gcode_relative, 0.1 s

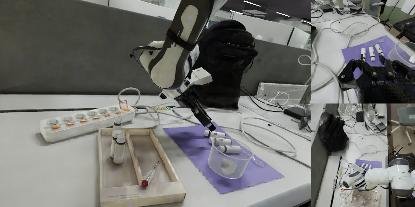R 520 -177 68, -37 -70 -61, -88 47 0, 64. Camera 78 330 350, 80 -48 -36, -45 -88 18

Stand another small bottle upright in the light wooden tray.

G91 G1 X0.2 Y-3.9 Z-0.7 A0.0 B0.2 C-0.4 S63.6
